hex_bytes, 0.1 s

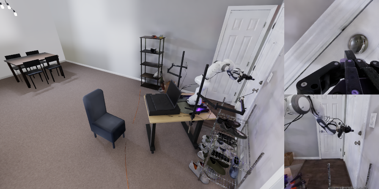R 1692 848 1831, 86 18 -48, 24 69 68, 0. Camera 1211, 0 52 85, 100 0 0

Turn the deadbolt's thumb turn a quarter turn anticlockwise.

81A8A58328417B185BFFF
